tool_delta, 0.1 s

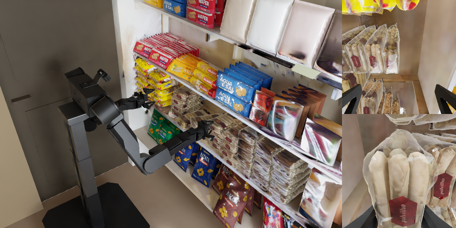R 250 1129 1525, 78 2 62, -1 100 -2, 50. L -121 1108 1835, 84 0 55, 0 -100 -1, 97. Base. Camera 1321, 0 56 83, 100 0 0

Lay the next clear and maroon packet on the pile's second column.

R499502501500500500496 L500500500500500500502 B500500500
